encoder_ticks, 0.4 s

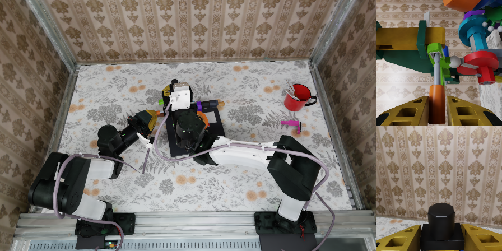R joints 58 101 65 44 49 -5, 354 53 308, 98 19 8, 19 -98 -1, 34. L joints -16 85 17 69 31 90, 333 137 183, 71 -70 1, 0 -1 -100, 14. Camera -161 0 965, 50 2 -87, 0 -100 -2
2706,3201,2787,2548,2606,1988,34,1862,3014,2243,2830,2403,3072,14

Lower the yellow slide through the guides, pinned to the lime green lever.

2706,3202,2786,2555,2606,1989,33,1860,3015,2248,2830,2400,3072,7
